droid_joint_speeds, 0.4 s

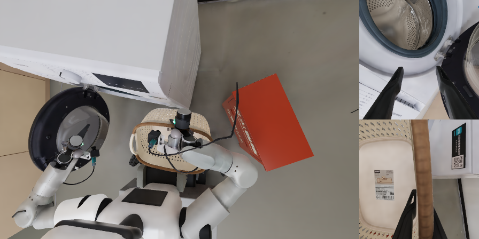R joints -72 -50 51 -26 70 19 72, 300 -72 712, 45 50 -74, 89 -17 43, 7. L joints -83 108 -95 -37 32 -29 0, 258 296 653, 78 -8 -63, -42 67 -61, 40. Camera 310 -192 1236, 0 16 -99, 3 -99 -16

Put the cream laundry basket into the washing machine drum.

[-0.30, 0.64, 0.51, 0.36, -0.19, -0.37, 0.08, 1.00, 0.01, -0.18, 0.30, -0.19, 0.74, 0.00, -1.05, 0.01]
